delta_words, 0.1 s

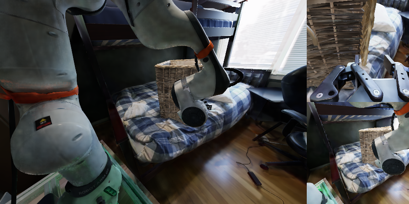R 255 304 515, 44 34 83, 88 1 -47, 52. Camera 550, -4 46 89, 100 9 0

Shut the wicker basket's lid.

R right 19 down 25 away 27 tipaway 1 ccw 1 tipleft 1 open 1
